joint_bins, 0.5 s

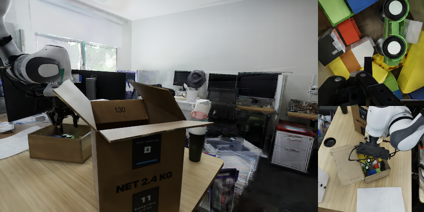R joints 3 5 13 -144 4 157 105, 480 140 115, 12 7 -99, 99 -3 11, 58. Camera 136 -593 382, 80 57 -20, 59 -81 5

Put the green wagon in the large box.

128 137 127 130 124 135 131 170
